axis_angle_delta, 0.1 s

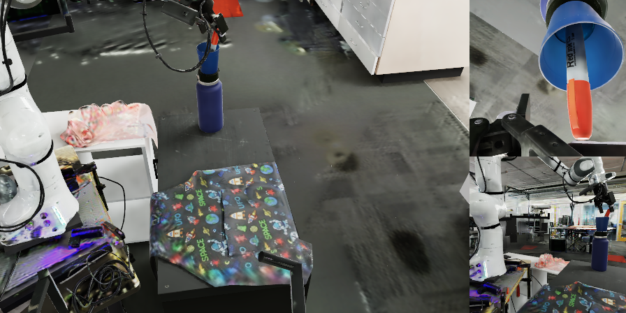R 621 154 344, 34 8 -94, -23 97 0, 87. Camera 32 -977 952, 38 65 -66, 86 -51 -1

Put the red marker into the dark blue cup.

position: -0.6 -0.1 1.7; rotation: 0.35 0.57 0.75 0.1; gripper: 8.8
